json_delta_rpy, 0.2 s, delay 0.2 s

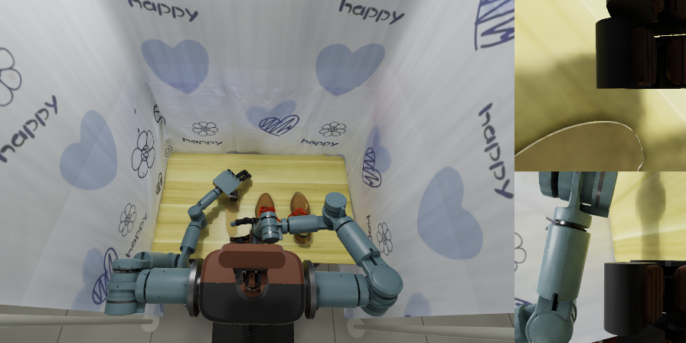R 266 102 110, 12 98 15, 54 -19 82, 102, tips -76 -56 119, -105 -172 114, -80 -183 111, -14 -81 62, 6 -92 53. L 525 108 26, 1 11 -99, 95 -32 -3, 138, tips -80 49 120, -114 203 94, -89 216 89, -12 82 61, 8 91 52. Camera -93 -13 1360, 48 0 -88, 2 -100 1

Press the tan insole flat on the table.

{"right": {"position": {"x": -0.7, "y": -2.4, "z": 35.4}, "rotation": {"roll": 0.1, "pitch": -0.7, "yaw": 0.2}, "grip": 0.72}, "left": {"position": {"x": -1.0, "y": -1.4, "z": 38.9}, "rotation": {"roll": -0.1, "pitch": 0.1, "yaw": 0.0}, "grip": 0.95}}
